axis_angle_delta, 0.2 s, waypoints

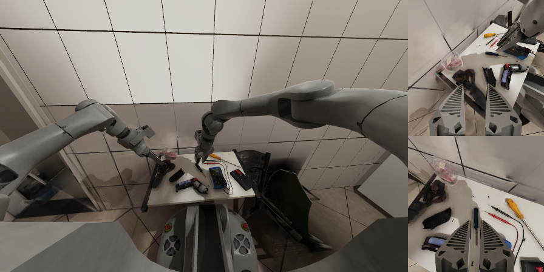R 351 39 74, 30 16 -94, 48 -88 0, 30. L 304 272 134, 31 -35 -88, -74 -67 0, 65. Base. Camera -241 28 607, 86 -2 -50, -2 -100 1

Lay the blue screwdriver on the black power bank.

right position: 0.3 0.4 -1.7; rotation: 0.11 0.99 -0.02 0.2; gripper: 3.1
left position: 0.0 0.0 0.0
base: 0.0 0.0 0.0
